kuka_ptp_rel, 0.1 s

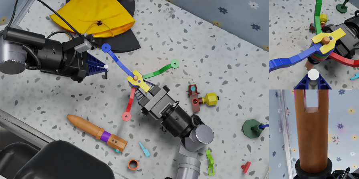R joints -26 -19 17 -59 -128 66 -24, 401 18 172, 26 96 0, -96 26 0, 22. L joints -22 75 -15 -128 93 45 93, 373 105 293, 38 -74 -56, -77 -59 26, 13. Camera 191 -101 1317, 16 9 -98, 48 -87 0

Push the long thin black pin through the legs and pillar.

R: GRIP(0.0)
L: PTP_REL {A1 -2.60, A2 -1.31, A3 -1.51, A4 -0.43, A5 -2.18, A6 0.57, A7 -0.17}
L: GRIP(0.0)
